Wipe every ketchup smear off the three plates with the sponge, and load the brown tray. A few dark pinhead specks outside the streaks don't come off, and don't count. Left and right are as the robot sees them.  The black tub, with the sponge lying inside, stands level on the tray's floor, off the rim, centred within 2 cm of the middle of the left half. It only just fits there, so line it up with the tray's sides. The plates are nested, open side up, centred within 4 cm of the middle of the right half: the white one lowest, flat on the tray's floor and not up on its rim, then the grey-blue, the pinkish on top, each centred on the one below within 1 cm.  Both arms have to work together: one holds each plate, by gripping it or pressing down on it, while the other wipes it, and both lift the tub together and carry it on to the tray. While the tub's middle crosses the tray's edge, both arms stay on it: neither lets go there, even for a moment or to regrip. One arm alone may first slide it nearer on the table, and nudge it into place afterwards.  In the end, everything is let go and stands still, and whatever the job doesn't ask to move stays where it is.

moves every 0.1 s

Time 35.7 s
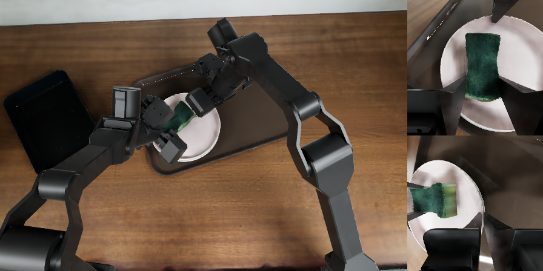C569 R496689339466594498570527566001 L470688326544577546568505427039

L496512495
L507509485
L514505479
L519504477
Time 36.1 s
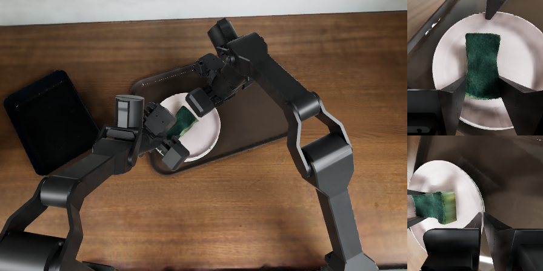C569 R496689339466594498570527566001 L473688322544576548568507427039

L520504478
L519503482
L516503486
L509495496
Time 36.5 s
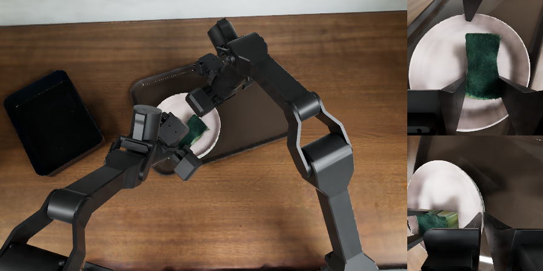C569 R496689339466594498570527566001 L479689317544576548568507427039

L502487504
L495475507
L491466506500499500490
L475474494498496501490
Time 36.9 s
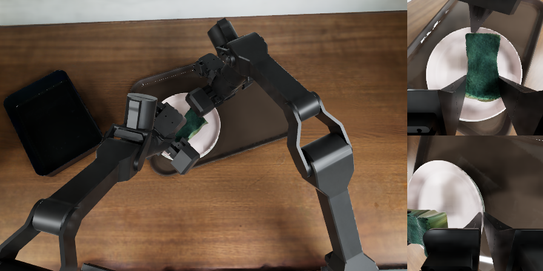C569 R496689339466594498570527566001 L478681318543577546568505427039

L462486484497493503490
L450493477496490504490
L447493474495489504490
L447493475495490504490
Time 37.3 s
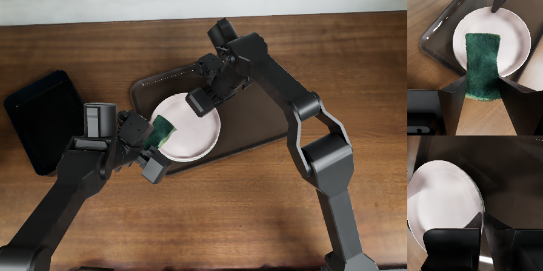C569 R496689339466594498570527566001 L457675309533582547578504438039

L451493477496491503490
L466495483498493502490
L479497489498496502490
L492499495
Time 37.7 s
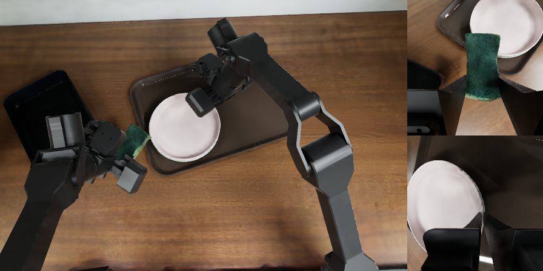C569 R496689339466594498570527566001 L445673302527585546583504444039

L497499499
hold
hold
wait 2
R511500502500505500499 L490499505501493499490
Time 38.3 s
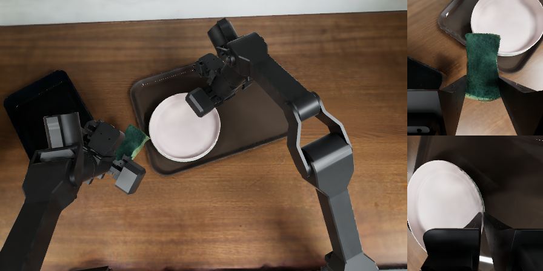C569 R496689339465594498571527565001 L444673303526585546583505445039

R523500504500510500499 L480499509501487499490
R537500507500515500499 L464499517501476500490
R545500510501518500499 L454499523501469500490
R547500510500520500499 L448499526502465499490
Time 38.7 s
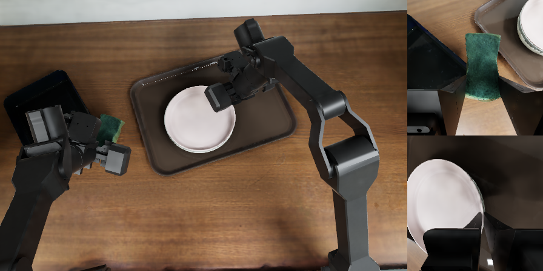C569 R511689342466594506583527549001 L429673309509584553597505476039

R547499509500521501499 L447499525502465499490
R547498509500522501499 L448499524502465499490
R548499509500522500499 L448498524502465500490
R548499509500522500499 L449500523501466500490
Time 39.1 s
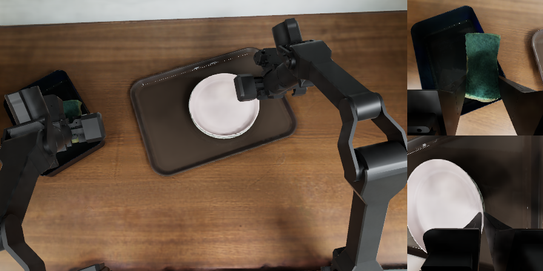C569 R529689346469594515594527522001 L409673318482583553597505524039

R548498508501523500499 L451501523501467499490
R537498507501519502499 L463515517501475500490
R527499505501514503499 L476530511501484500490
R514498502501507506499 L490539505500493500490
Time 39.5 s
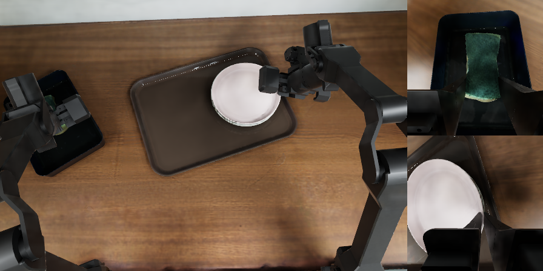C569 R543689348471593523596530499001 L396681323467582546585505553039

R506498500501504509499 L497536503
R502499500500502506499 L500528500
R501498501 L500519500
R499498501 L500509500
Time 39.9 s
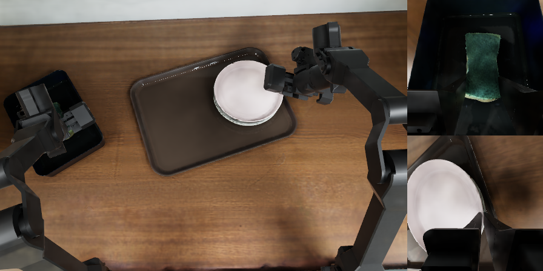C569 R544689348466591524593536497001 L396691324466582546584505554039

L500504499
hold
R500498501
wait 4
R500500500500500500525 L500500500500500500524
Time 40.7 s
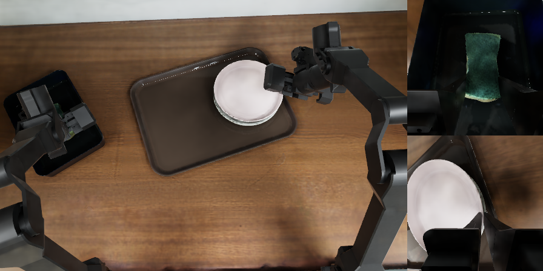C569 R544689349466591524593536497004 L396692323466582545584505554042

R500500500501500500525 L500499500500500500524
R500500500500500500519 L500500500500500500515
hold
hold
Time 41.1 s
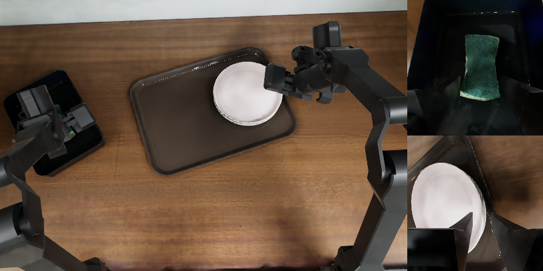C569 R544688349466591524593536497026 L396691324466582546584505554061

hold
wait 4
R500486499 L500488500
R500473499 L500475500
R491460497503499500500 L496461500500500499500
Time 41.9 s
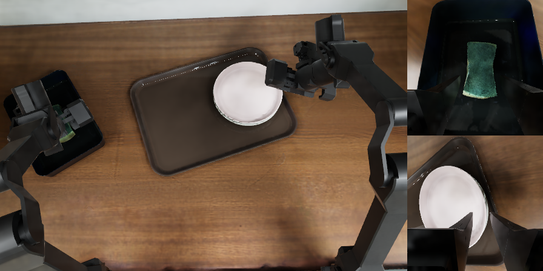C569 R544682348466591524593536497026 L396685324466582546584505554061

R481458494504498500500 L493455500499501497500
R459472487507495500500 L473469501499501492500
R443485483509494500500 L457488501498501487500
R434494479510493500500 L446502501497501484500
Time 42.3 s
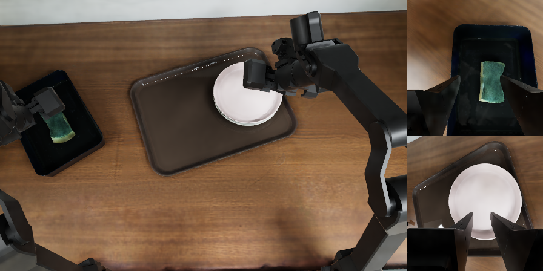C569 R526672343464588530593535507026 L382675324477587544584495554061

R433493479510493500500 L445505502496501483500
R434494480511493499500 L459505501497501487500
R433495480511493499500 L473503500498501491500
R433497481511493500500 L490501502499501496500
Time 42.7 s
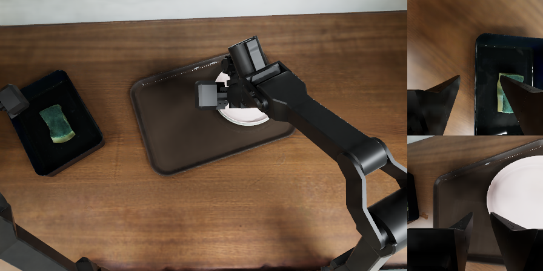C569 R499670334462583539592532522026 L368677324492591541583483553061

R433498482511493500500 L497500501
R432500483511493500500
R432503484511493499500 L501502500
R431503486511492499500
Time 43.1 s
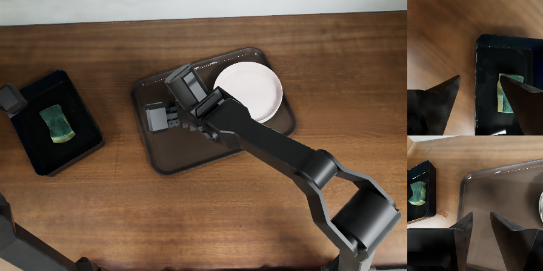C569 R472671327457577547589527536026 L367677325493591541583483553061

R432506486511493499500
R432507486511493500500
R432507487511493500500
R434507488511493500500
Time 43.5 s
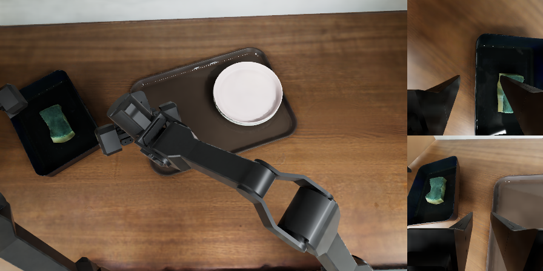C569 R444675321452570553585520549026 L368677325493591541583483553061

R437507489510494500500
R454506492507495500500
R470503494505496500500
R488501499
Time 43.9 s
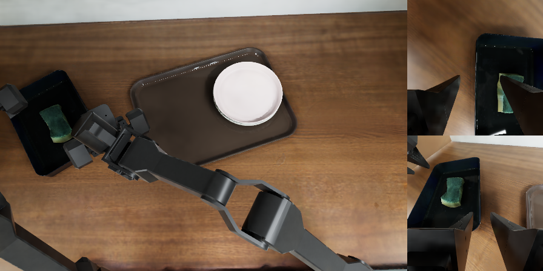C569 R428678318449565556581515556026 L368677325493591541583483553061

R496500500
R500499501
hold
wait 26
R496509504500502499500 L499510500500501500464
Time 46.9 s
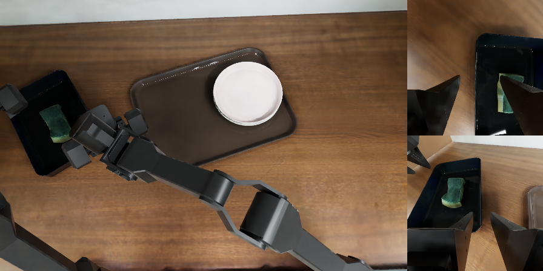C569 R428678318449565556581515557026 L368677325493591541583483553061

R493518508 L498521500500502500464
R491523510500502500500 L498527501500501500478
R491523511 L498525504
R492518510 L498521505500500500505
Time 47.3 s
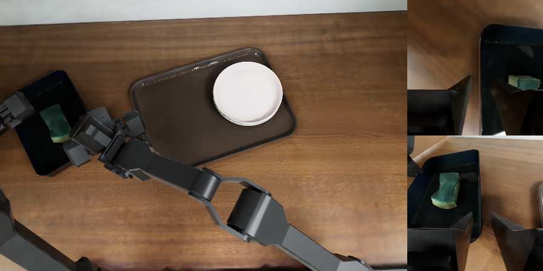C569 R424687322451565558583514554026 L367687325494591541584483552026

R494514509 L499517504
R496507504 L499509502
R499501501 L500503501
hold
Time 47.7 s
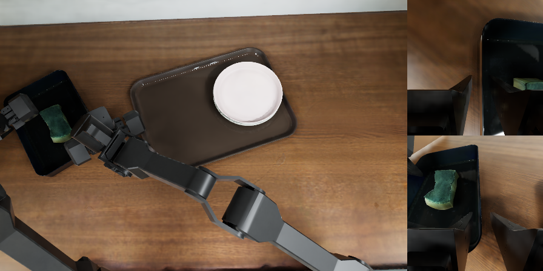C569 R423690324451565558583514554026 L367691326494591541584483552025

hold
hold
hold
R499500500500500500474 L499500500500500500474
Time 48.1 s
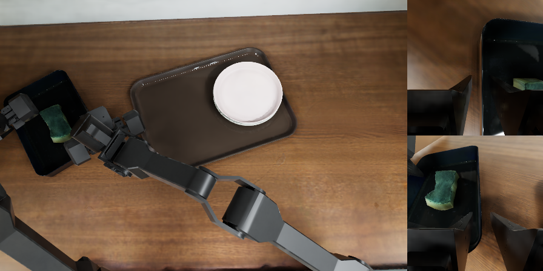C569 R423690324451565558583515554019 L367691326494591541584483552018

R499500500500501500474 L500500500500500500474
R500501500500500500488 L500500500500500500488
hold
hold
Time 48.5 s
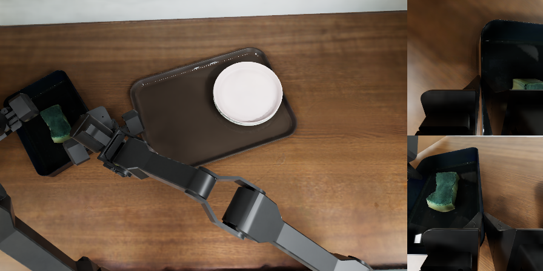C569 R423690324450564558583515554002 L367691326494591541583482552001

hold
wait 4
R500490499 L501489500
R501477499 L501477500
R512473499500501500498 L511472501500501500499
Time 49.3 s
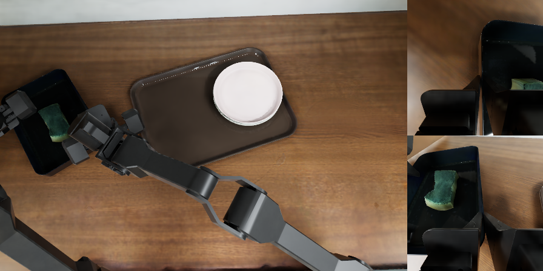C569 R424686323451565558583514554002 L368686326495591540584482552001

R522472499501502501498 L522473504501502501499
R540485499500505500498 L540485507501504501499
R552496498500506500498 L553496508500505500499
R558501497500506500498 L560500509500506500499
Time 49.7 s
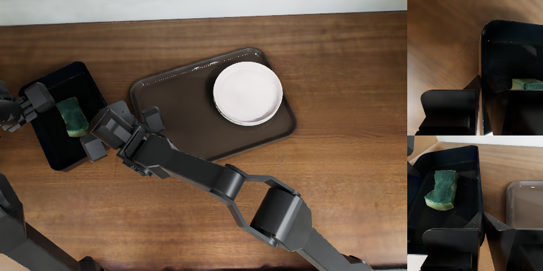C569 R440681323455566561586514549002 L385681329496591541587483547001

R558499497500506501498 L561500509501506500499
R557499498500506500498 L560499509501506499499
R557500498500506500498 L560500509500506499499
R557501497500506501498 L560501509500505500499
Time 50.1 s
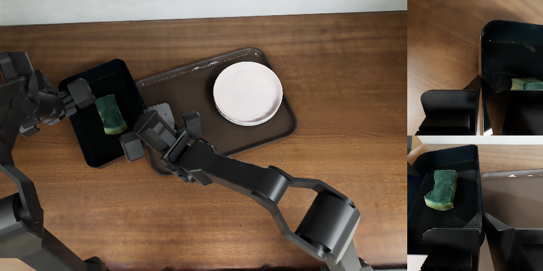C569 R464681322461566564590514541002 L409681333500591541590482539001

R557501497501506501498 L560501509500505500499
R557502498501505500498 L560501509501505500499
R556501498500505500498 L560501509501506499499
R556501498500506500498 L561501509501506499499
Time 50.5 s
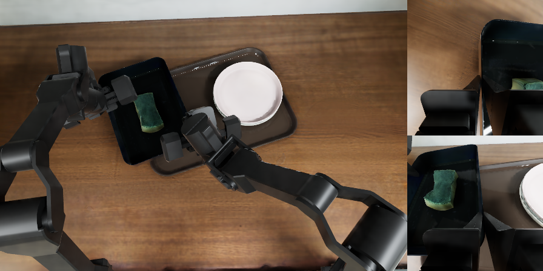C569 R487682321466566567593514533001 L433681336503591541593482532001

R555502497501506500498 L559501509500505500499
R541501498501504500498 L544501507500504500499
R526499499 L529500505
R511498500 L512500502
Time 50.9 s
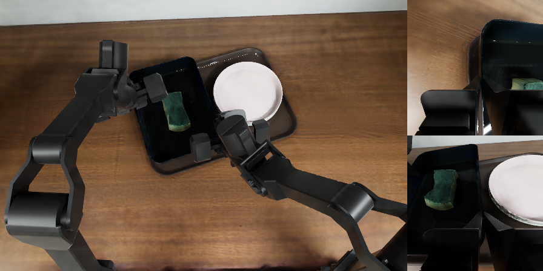C569 R502682321470566569595514529001 L449682339505591541595483527001

R503499500 L504499501
R499498500
R499498500
R499498500
R499498500
R499498500
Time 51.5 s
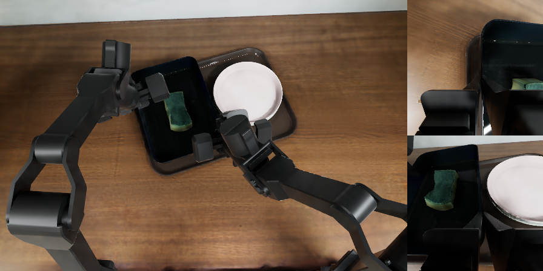C569 R503682321469565569595514529001 L449682339505591541595483527001

hold
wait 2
R500506500 L500506500
R500513500 L500512501
R500516500 L500516500
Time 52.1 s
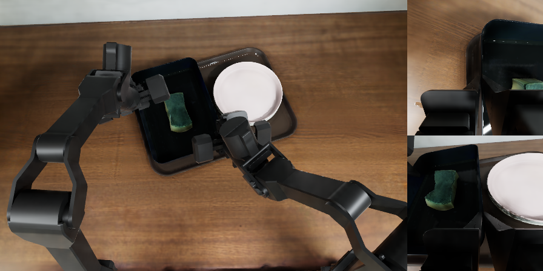C569 R502685321469565569595514529001 L449685339505591541595482527001

R500515500 L500516500
R500513499 L500513500
R500512499 L500512500
R500507500 L500507500
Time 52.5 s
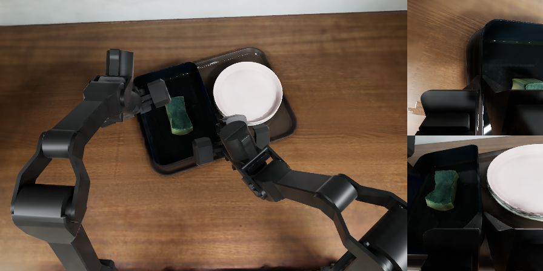C569 R502689321469565570595514529001 L449689339505591541595482527001

R500503500 L500503500
R500503499
R500503498
R500502499
R501503499
R501502499
R501502499
R501502499
hold
R500501500500501500522 L500501499500501500523
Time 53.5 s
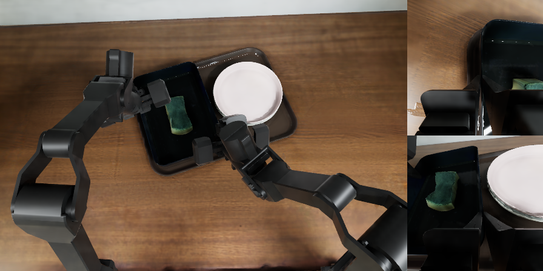C569 R502689321469564570595514529001 L449690339505591541595482527001

R500501500500501500522 L500501499500501500523
R500501500500501500518 L500501500500500500518
R499498500
R499498500
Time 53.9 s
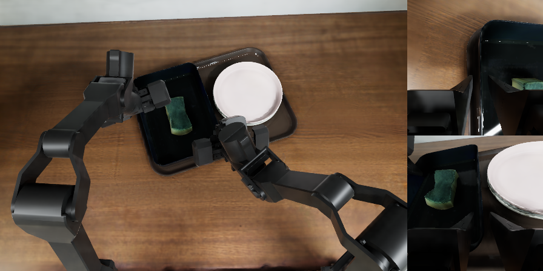C569 R502690321469565569595514529023 L449690339505591541595483527023

hold
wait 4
R500485501 L500490499
R500471501 L500481499
R502457489497499498500 L497465496
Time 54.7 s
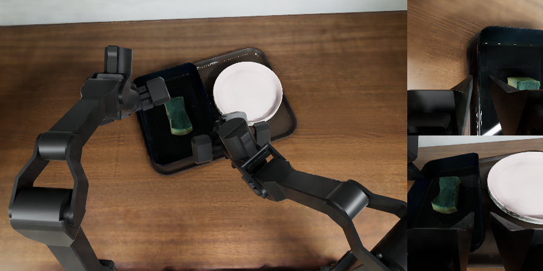C569 R502682320470565569595514529023 L449685339505591541595483527023

R504452476494499495500 L494456492501500501500
R505456459491499492500 L482459479502500504500
R507464448489499490500 L473466469503500506500
R505476457490499492500 L469475465503499507500
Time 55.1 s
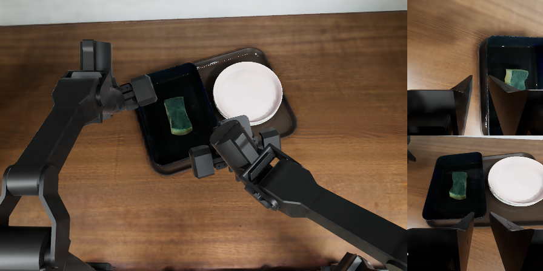C569 R504666304477577560595506529023 L441669330500590544595487527023

R504484472493499494500 L471477467503499507500
R502493488497500497500 L479484476502500505500
R501497496 L487489485502500503500
L494495494
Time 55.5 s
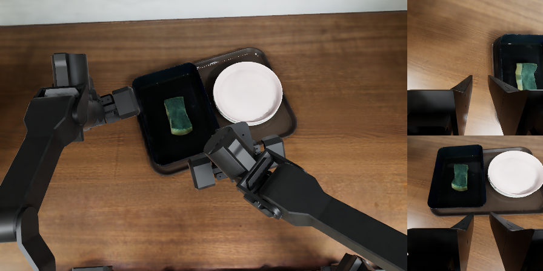C569 R505664299480580556596503529023 L434663322495588547596492526023

L498499498
hold
hold
hold
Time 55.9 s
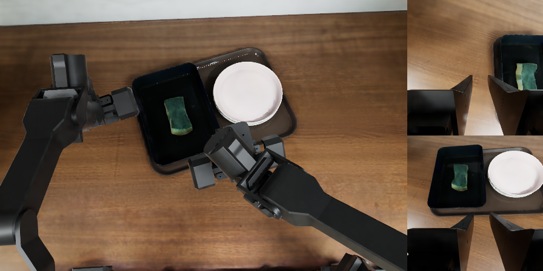C569 R505664299480580556596503529023 L434663321495588547596492526023

hold
hold
hold
hold
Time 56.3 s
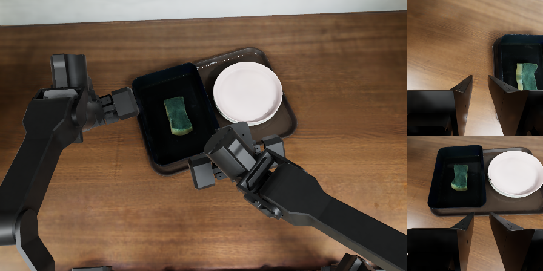C569 R505663299480580556596504529023 L434663321495588547596492526023

hold
hold
hold
hold
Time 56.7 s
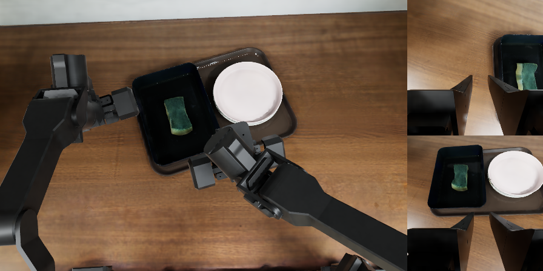C569 R505663299480580556596504529023 L434663321495588547596492526023

done
